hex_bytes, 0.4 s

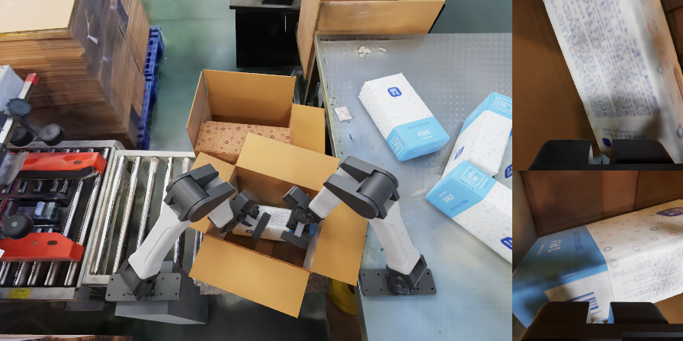R 160 1044 408, -16 97 21, -91 -22 35, 0. L -55 1047 439, 31 81 51, -44 59 -68, 0. Camera 1212, 0 88 48, 100 0 0

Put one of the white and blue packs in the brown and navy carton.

8C988F7C978C80A817FFF7E58177F87F67DE7FBFFF
